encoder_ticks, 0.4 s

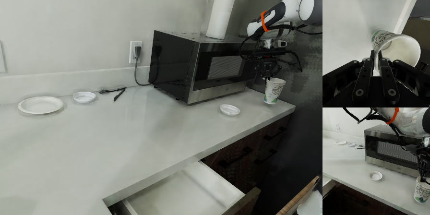R joints -22 32 -21 -84 -4 108 26, 492 -459 129, -25 -12 -96, -88 -39 28, 9. Camera -14 666 406, 69 -59 -42, -59 -80 13
1800,2408,1811,1095,2006,3271,2341,9

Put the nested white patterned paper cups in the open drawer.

1800,2426,1808,1129,1996,3237,2354,9
